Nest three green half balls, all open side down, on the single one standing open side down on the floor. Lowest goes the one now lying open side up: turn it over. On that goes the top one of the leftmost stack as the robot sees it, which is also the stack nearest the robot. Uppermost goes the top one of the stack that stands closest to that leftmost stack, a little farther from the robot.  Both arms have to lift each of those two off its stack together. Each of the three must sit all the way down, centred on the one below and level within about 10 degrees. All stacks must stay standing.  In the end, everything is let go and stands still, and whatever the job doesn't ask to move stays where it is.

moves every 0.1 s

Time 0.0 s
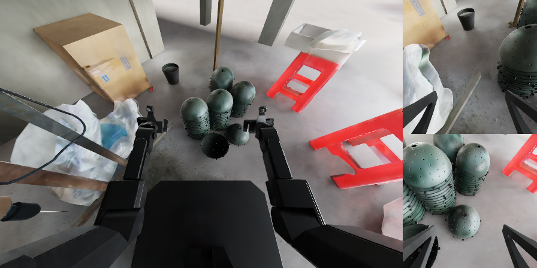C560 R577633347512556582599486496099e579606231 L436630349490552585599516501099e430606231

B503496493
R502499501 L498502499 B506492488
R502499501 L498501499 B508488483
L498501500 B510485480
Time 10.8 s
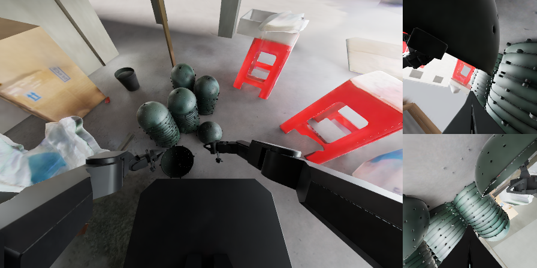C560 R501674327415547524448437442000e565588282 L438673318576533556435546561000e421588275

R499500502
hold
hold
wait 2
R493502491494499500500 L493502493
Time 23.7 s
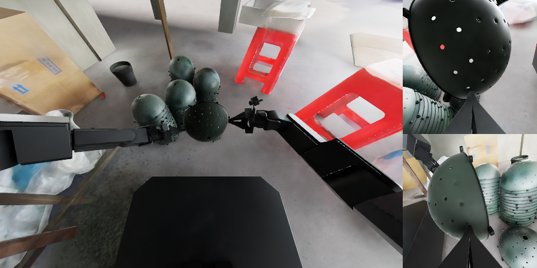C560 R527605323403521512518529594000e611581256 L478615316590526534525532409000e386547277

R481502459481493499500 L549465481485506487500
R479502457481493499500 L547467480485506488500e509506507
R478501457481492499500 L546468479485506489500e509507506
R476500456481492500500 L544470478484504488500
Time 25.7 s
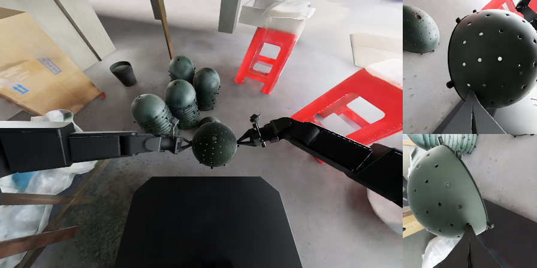C560 R536615301420560494560580492000e627564251 L487619300579557521559435452000e385550274

R465482482487499500500e485515511 L543468481487502491500
R464481484488499501500e482521510 L541468485488501492500
R460479487495496506500 L538468487495504491500e511508508
R460480484499492509500 L537467488501507490500e510507506
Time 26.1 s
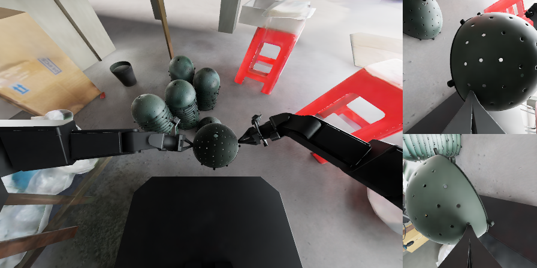C560 R537615302425566492565572475000e626565252 L488618300576562518564431467000e386550275

R461482482501491509500 L537468487502507489500
R461482482501491510500 L537470484501508489500
R460482482502491510500 L537471483502508489500
R461482482501491510500 L537471483502508489500
R461482482501491510500 L537471483501508489500
R461482482501491510500 L537471483501509489500
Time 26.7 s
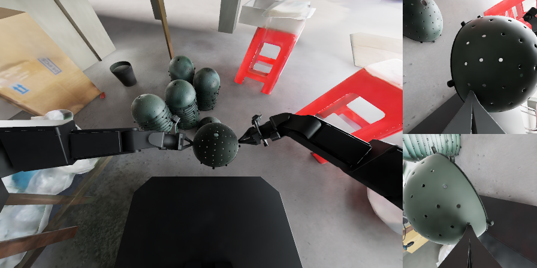C560 R537615302425566493565571475000e626565252 L488618301576562519564431466000e386551275

R461482482501491510500 L537471483502509489500 B504495504
R461482482501491510500 L537471483502508489500 B507492508
R461482482501491510500 L537471484502508489500 B510488512
R461482482501491510500 L537471483501508489500 B512485514
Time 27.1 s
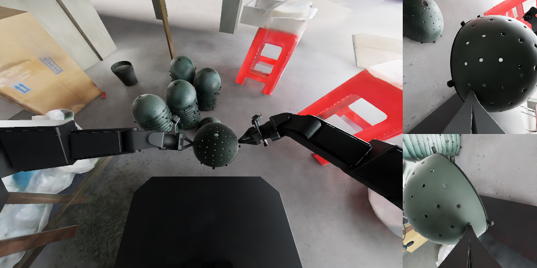C560 R546615306425566493565571475000e634566257 L496618306577562519564431466000e394551280

R461482482501491510500 L537471483501508489500 B513483515
R461482482501490510500 L537471483502508489500 B513483515
R460482482501490510500 L537471483502508489500 B513483515
R461482482501491510500 L537471483501508489500 B513483515
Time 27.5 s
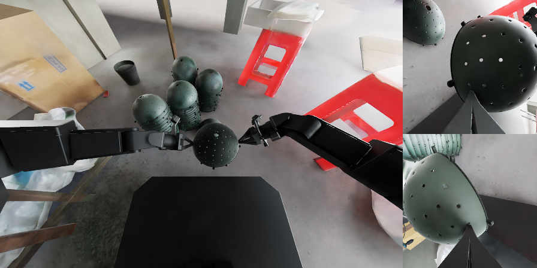C560 R540612300425566492565571475000e628563251 L490615300577562519564431467000e388548274

R460482483502491510500 L537471483501508489500 B513483515
R460482482502491510500 L537471484502509489500 B513483515
R461482482501491510500 L537471484502509489500 B512483515
R460482482501491510500 L537471484502508489500 B512483515
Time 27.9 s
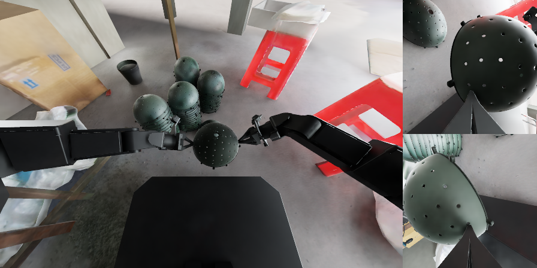C561 R541618304425566493565571475000e630569254 L492621303577561519564431466000e389554277

R461482482501491510500 L536471484501508489500 B512483515
R461482482501491510500 L537471484502508489500 B513483515
R461482482501491510500 L536471484502508489500 B513483515
R460482482501491510500 L536471483501508489500 B513483515
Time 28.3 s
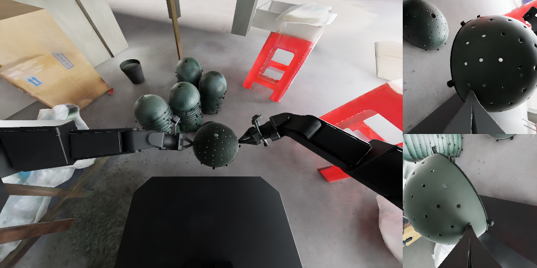C560 R542610304425566493565571475000e631561254 L493613303577561519564431467000e390546277

R460482482501491510500 L537471483501508489500 B513483515
R460482482501491510500 L537471484502508489500 B513483515
R460482482501491510500 L536471484502508489500 B512484515
R461482482501491510500 L537471483502508489500 B512484515
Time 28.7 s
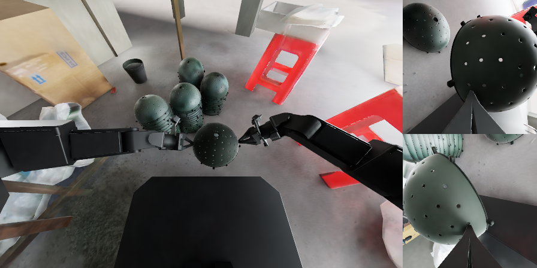C559 R539613309425566492566571476000e628564260 L490616307576561520564431467000e388549280

R460482482501491510500 L537471484502508489500 B512483514
R460482482501490510500 L537471483501508489500 B512483515
R460482482501491510500 L537471483501508489500 B513483515
R461482482501491510500 L537471483502509489500 B513483515
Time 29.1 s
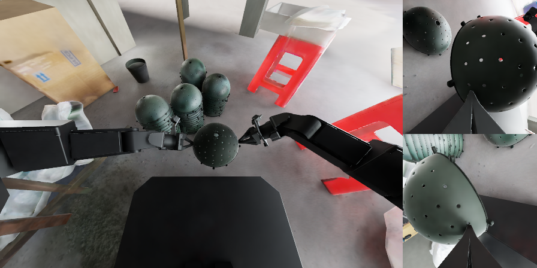C560 R540612307425566493565571474000e628563257 L490616307577561518563431466000e388549282

R460482482501491510500 L537471484502509490500 B513483515
R460482482501491510500 L536471484501508490500 B513483515
R460482482501491510500 L537471483501508489500 B513483515
R461482482502491510500 L537472483502508489500 B512483515
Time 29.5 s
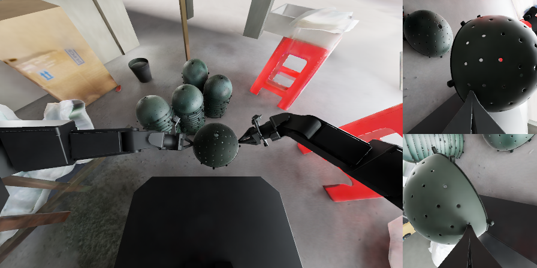C561 R539614307425566493565571475000e627565258 L490617306577562519564431466000e387550280

R461482482502491510500 L537471483502508489500 B512483515
R460482482501490510500 L537471484502508489500 B512483515
R461482481501490510500 L537471483501508489500 B512483515
R461482482501491510500 L537471483501508489500 B513483515
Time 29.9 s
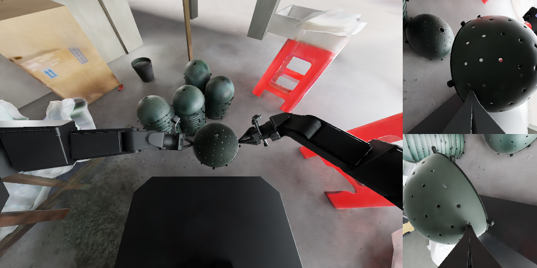C560 R544612307425566492565572475000e632563258 L495615307577561519564431467000e392548281

R461482482502491509500 L537471484502509489500 B513483515
R461482482502491510500 L537471484502509489500 B513483515
R460482482501490510500 L536471484501508489500 B512483515
R460482481501490510500 L536471484501508490500 B512483515
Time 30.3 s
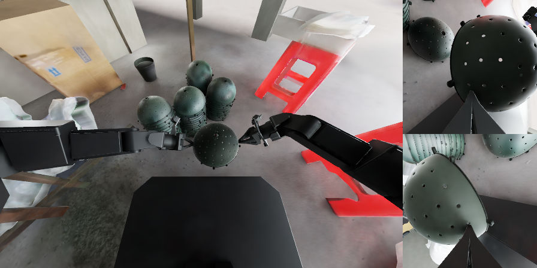C560 R542612306425566493565571474000e630563256 L493616305577561518563431466000e390549280

R460482482502491510500 L536471484502508490500 B512483514
R460482482502491510500 L536471484502508489500 B512483514
R460482481501490510500 L536472483502508489500 B512483515
R460482481501490510500 L536471483502508489500 B513483515
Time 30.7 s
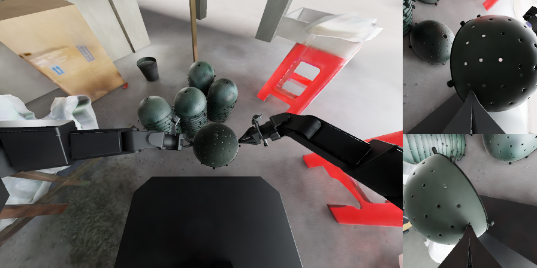C560 R538613303425566493565572475000e627564253 L489616302577562519564431466000e387549276

R461482481501491510500 L536471484502508489500 B513483515
R460482482501491510500 L536471484502508489500 B513483515
R460482481501490510500 L536471484502508489500 B512483515
R460482481501491510500 L536471484502508489500 B512483515
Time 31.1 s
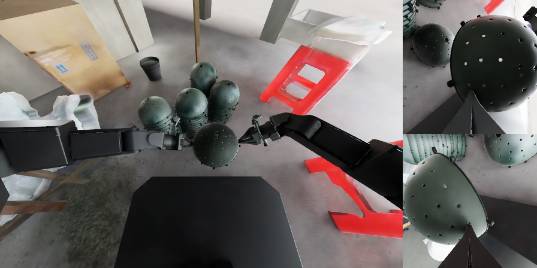C560 R540611306425566492565572475000e629562257 L490614305576562519564431467000e388548278

R461482482501491510500 L536471484502508489500 B512483515
R460482481501490510500 L536471484502508489500 B512483515
R460482481501490510500 L536471484501508489500 B512483515
R461482482501491510500 L536471484501508489500 B512483515
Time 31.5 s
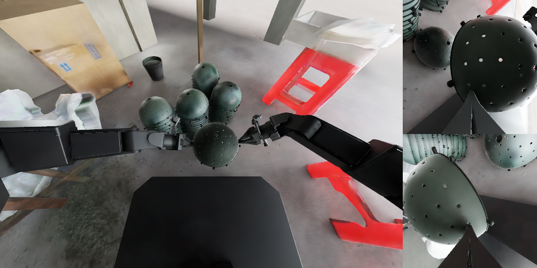C560 R540609306425566493565572474000e628560256 L490613306577561518564431466000e388546280

R461482482501491510500 L536471484502508489500 B512483515
R460482482501491510500 L536471484502508489500 B512483515
R460482482501491510500 L536471484502508489500 B513483515
R461482482501491510500 L536471484502508489500 B513483515
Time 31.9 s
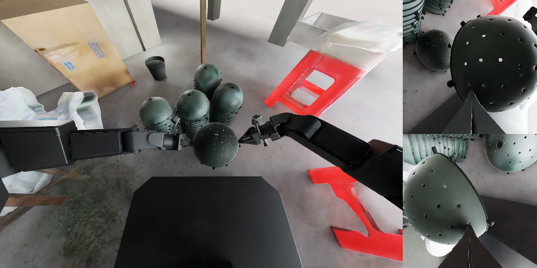C562 R541617303425566492565572476000e629568255 L491620302576561520564431467000e389553275

R460482482502491510500 L536471484501508489500 B513483515
R460482482502491510500 L536471484501508489500 B512483515
R461482481501490510500 L536471484502508489500 B512483515
R461482481501490510500 L536471484502508490500 B512483515
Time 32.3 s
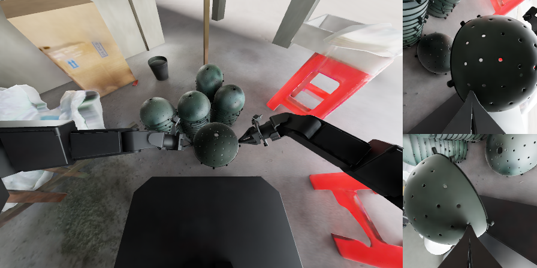C560 R541610307425566493565572475000e629561257 L492614307577561518564431466000e389547281

R461482481501490510500 L536471484502508489500 B512483514
R461482482501491509500 L537471484502508489500 B512483515
R461483482501491509500 L537471484501508489500 B512483515
R460482482502491510500 L536471484501508489500 B512483515
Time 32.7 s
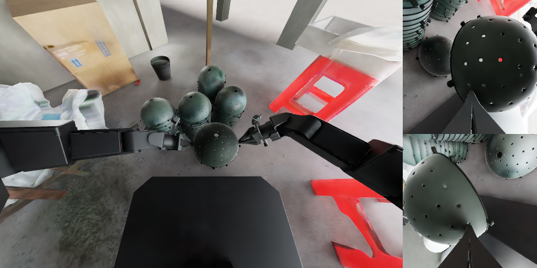C560 R541612304425566492565571475000e629563255 L491615303577561519564431467000e389548277

R460482482502491510500 L536471484502509490500 B512483515
R460482482502490510500 L536471484502508490500 B512483515
R460482481501490510500 L536472483501508489500 B512483515
R461482481501490510500 L537472483501508489500 B512483515
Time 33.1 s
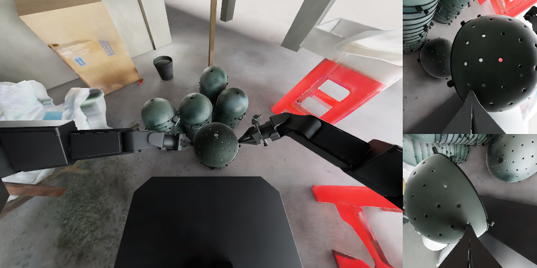C560 R542611305425566493565572475000e631563255 L493615304576562518564431466000e391548278

R461483482501491509500 L537471484502508489500 B512483515
R461483482501491509500 L537471484502508489500 B512483515
R461482482501491510500 L537471484502508489500 B512483515
R461482482501491510500 L537471484502508489500 B512483515
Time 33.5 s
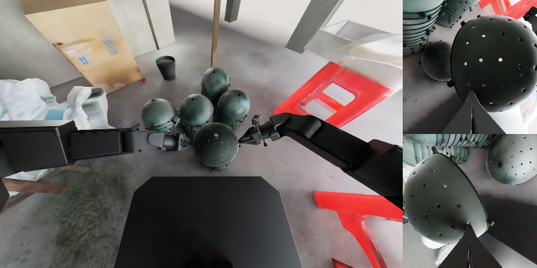C561 R540610302425566492565571475000e629561253 L491613301576562519564431467000e389546275

R461482482501491510500 L536471484502508489500 B512483515
R461482482501491510500 L537471484502508489500 B509487510
R461482482501491510500 L537471484501508489500 B506491506
R461482482502491510500 L537471484501509489500 B503494503
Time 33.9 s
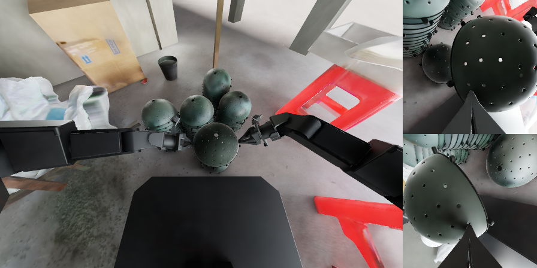C560 R540614305425566493565571475000e628565255 L490617304577562519564431466000e388550278

R461483482501491510500 L536471484502509489500
R461482482501490510500 L536471484502508489500
R461482481501490510500 L536472484502508489500
R461483482501491510500 L536471484502508489500
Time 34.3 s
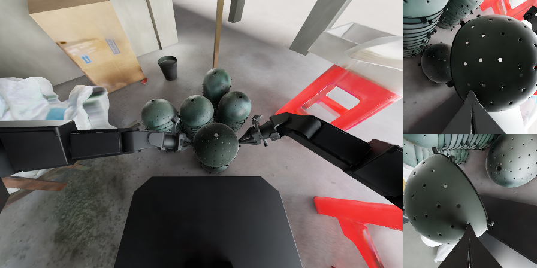C560 R537610305425566492565572475000e625561256 L488614304577562518564431466000e385547278

R461483482502491510500 L536471485502508489500
R463493485501491509500 L542480487502508489500
R466505488501491509500 L547490488501508489500
R467517490499491508500 L552501490500507490500
R465524489497491507500e474532505 L553506491500507490500
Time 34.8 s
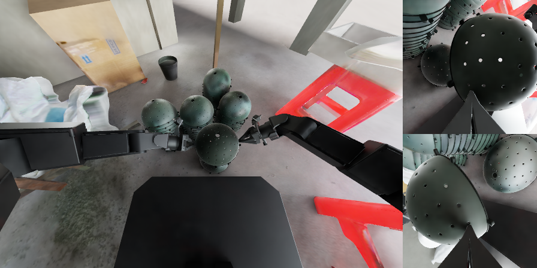C560 R540616308426567493566571477000e624563256 L490620306577561519564430467000e389551280

R462527490496491506500e471534507 L552508492500506491500
R459525492496492508500 L551508494499505491500
R459513493498491508500 L551498492500506490500e528526508
R457516491498491506500 L551499490500505490500e528527505
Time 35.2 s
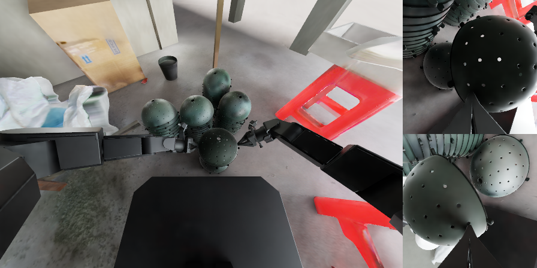C560 R542628310427568490568569473000e620569257 L493631308575563519566431469000e394558282

R455520493499489505500 L551501491500504490500
R455521494498490505500 L551502492500504490500
R454521496498490505500 L552503493500504490500
R453522495499489505500 L552505491500504490500
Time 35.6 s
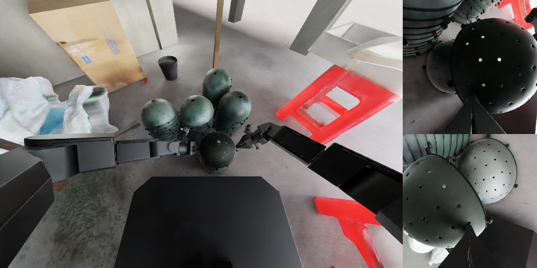C560 R543643312432572485573564474000e614573261 L494643310573565522568432473000e400565281

R452516494499490506500 L551501490500505490500
R450512492500490507500 L549499488501505490500
R449509493502490508500 L548497489501506490500e526521500
R449508494501490508500 L548496488500506490500e526520499
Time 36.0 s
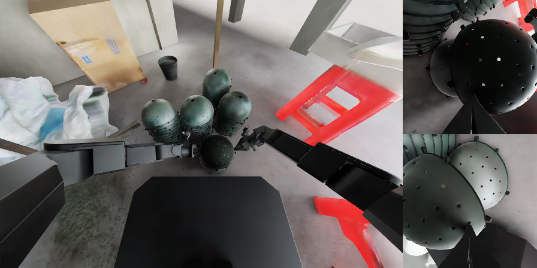C560 R544653313434573483575561474000e609576264 L495653310572565522569432474000e404570280

R449502493501490508500 L548491490500505490500
R449498495501491508500e474515508 L547487491501505490500
R449495496502492509500e476514507 L547484492502505489500
R448492498502494511500 L546484492502505490500
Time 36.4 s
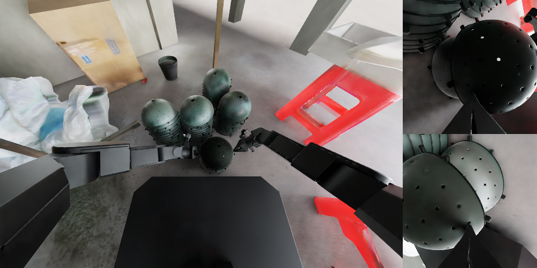C560 R544658313435574481576560476000e606578265 L495657310572565522569433474000e407573280

R450491497502493510500 L547484491501506490500
R450492496502493510500 L547485490500506490500
R449493496502493510500 L545485490500505490500
R449493496502493509500 L544486489501505490500
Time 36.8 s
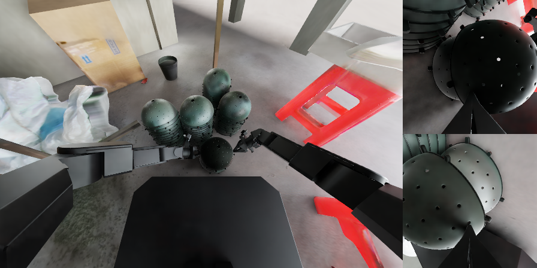C560 R544660313435573481575561476000e605579265 L495659311573565522569432474000e408575280

R449491496502493509500 L545483489501505490500
R450488496502492509500 L546481489500505491500
R450487495502492509500 L546478490500505490500
R450486495502492509500 L546477490501506490500
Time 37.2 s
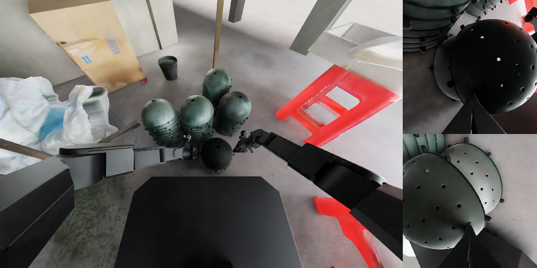C560 R544661313434573481575561475000e604579266 L495661310572565522569432474000e409575279

R450486496502493509500 L546477490501506490500
R450486496502493509500 L546477490500505490500
R450486496502493509500 L546477490500505490500
R450486496502492509500 L546477490501505490500
R450486496502492509500 L546477490501506490500
R449495497503492509500 L547486491501506490500
R449503499504491509500 L547494492502507491500
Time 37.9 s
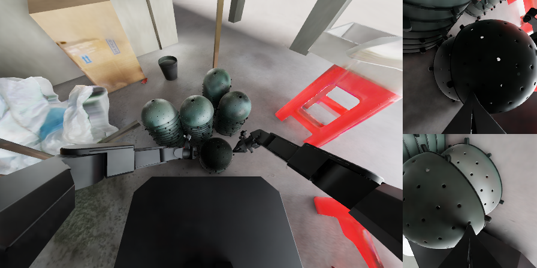C560 R544663313434573481575562477000e603580266 L495662311573565522568432473000e410576279

R448510499504490509500 L548503491503507492500
R448513498504489509500 L548505490503507492500
R448511499503491508500 L548504490502506491500
R448508501502493508500 L549502490501506491500
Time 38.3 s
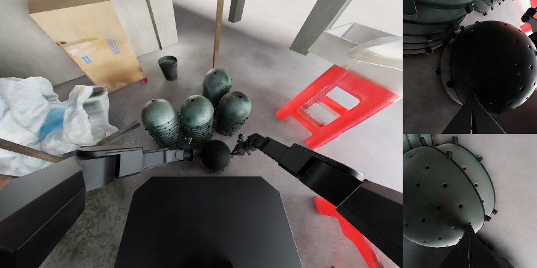C560 R544672313434572480575563481000e596583269 L495671312573565523568434469000e416580279

R448504502502493508500 L549498489500506491500
R448501503502493508500 L549496488500505491500
R457496503503492508500 L540493489500505491500
R467494503503493508500 L532492489500506491500
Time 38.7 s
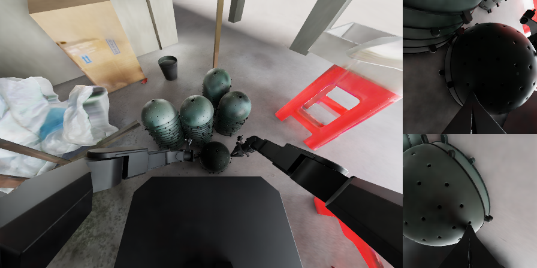C560 R544677312433571479574565482000e590585271 L495675312574563523567433468000e421583279

R478494504503494507500 L521493492500505492500
R487496505502495505500 L511499495499504494500e510507494
R487495507501497504500 L509501495499503496500e508507494
R494496508501498502500 L500503499
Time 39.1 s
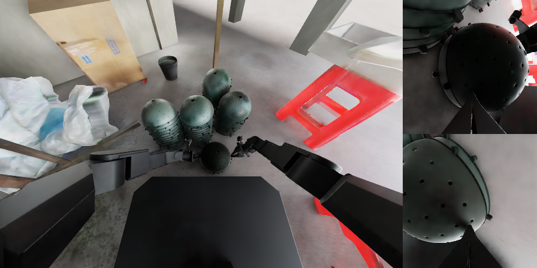C560 R545677311431568477572568485000e588585273 L496674312579558519561428466000e422584278

R500497507502498502500 L494504499
R503497507 L491505500
R511492506 L482499500
R516486505 L477492499
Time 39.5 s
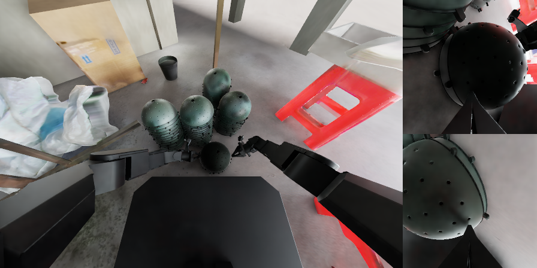C560 R547676312430567476571569487000e587584275 L494674311580557518559427465000e421584277

R510486506 L481491499
R508492505 L485496502
R498495504 L497498501
R494495504 L500497501
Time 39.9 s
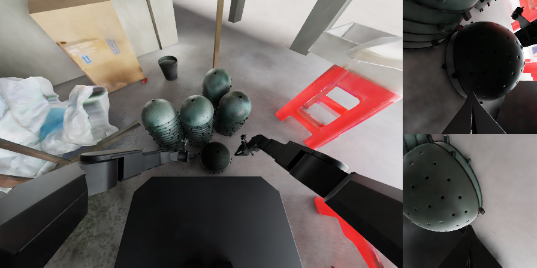C560 R551675313430568477572569487000e590583274 L490673310580557518560428465000e417583277

R494495504 L501497501
R494495504 L499498501
R496497502
R498498501
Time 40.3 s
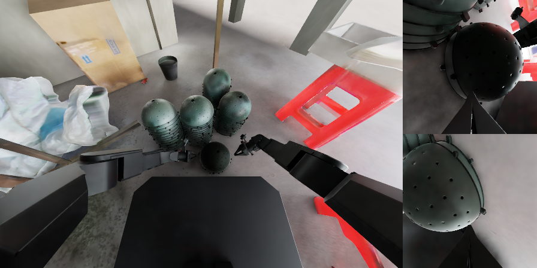C560 R550674313430568477571569488000e590583274 L490673310580557518560428465000e417583277

hold
hold
R500498501
R500498501
R500498501
R500498501
R500498501
R500498501
R500498501
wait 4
R500484500506496499500 L500484500504503501500
R500470500511491499500 L500470500508505502500
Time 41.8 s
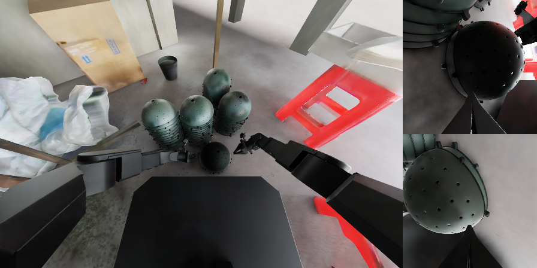C560 R549670315430569479571570492000e594582273 L489671310579559519561430463000e414581277

R501457497516485500500 L501455500511508501500
R501461492516485499500 L505451501511509501500
R493461488515484500500 L507451497510510501500
R490460490515485499500 L504452495511511501500
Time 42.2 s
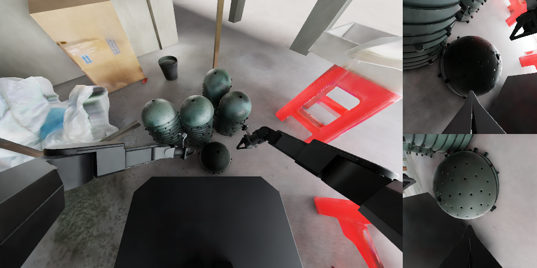C560 R549654317435574484572567521000e608574267 L488655312578559520559440447000e402571278

R489460493515486499500 L498453497511510501500e473477495
R489460493515486499500e519487487 L493456498510509502500e473478493
R486462495516486499500e515489490 L491455502511507500500
R482460498516487501500 L489458499511509501500
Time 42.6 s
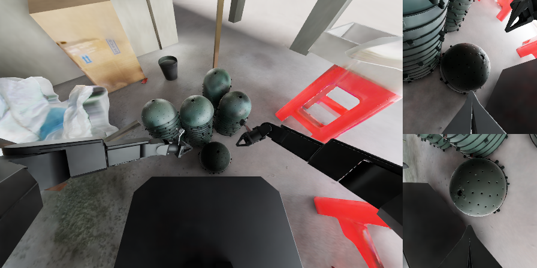C560 R544641315439579488566558547000e615570264 L484640310578559519554451432000e392562275

R483461499516487499500 L484458503511508502500
R482462502516487499500 L482460503511508503500
R478460505517487500500 L479463502511508503500
R477462505517487499500 L478464503511509502500
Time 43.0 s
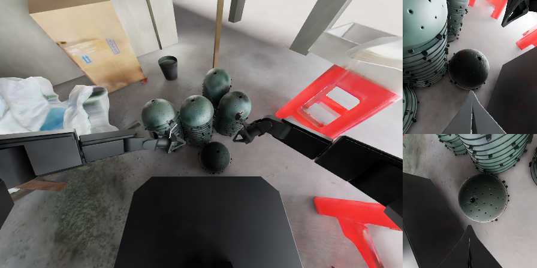C560 R537628316442581496557544569000e617566265 L475626312578560520548464420000e383551273

R476464502517487499500 L476466504511508503500
R476465503517487499500 L474466506511507503500e480474485
R474466503516487500500 L475465504511508503500e481475483
R472466503516487500500e492500510 L474466506511507503500
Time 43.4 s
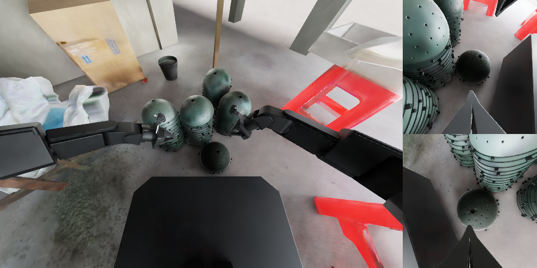C560 R529615319444583506546525585000e616564268 L465614313577560520539478411000e376541267

R469468502516487500500e489503512 L472468507511507503500
R462468501516486501500 L471469508512507503500
R462467506517487501500 L468472508512506503500
R462470506517487500500 L466474508511507503500
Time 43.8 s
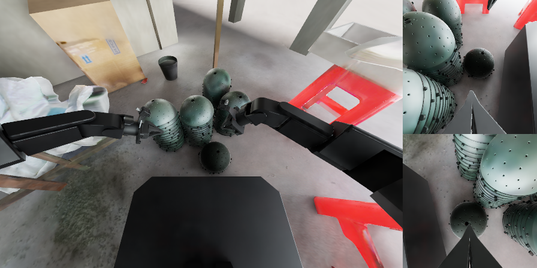C560 R519606320444581514532507594000e613565273 L455605314577560520531492405000e371533262

R461477503516487500500 L465479508511506503500
R460482501515486500500 L462483512511505503500
R472490498509491500500 L471491510506502503500
R472492500509491500500 L469492513507501504500
